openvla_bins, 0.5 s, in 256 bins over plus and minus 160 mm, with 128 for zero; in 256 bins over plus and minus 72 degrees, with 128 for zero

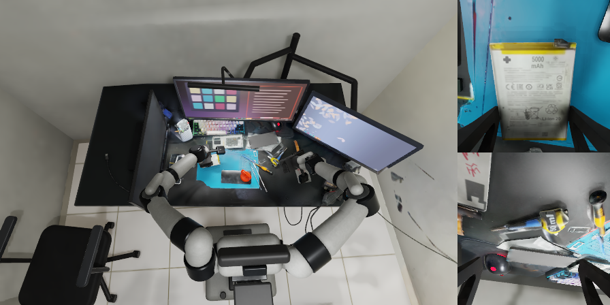R 301 39 1221, -21 -6 98, -88 44 -17, 89. L -114 42 1297, 14 37 92, 19 90 -39, 64. Camera 1248, -1 -38 -93

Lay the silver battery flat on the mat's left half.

128 128 128 128 128 128 255 127 132 139 128 128 128 237
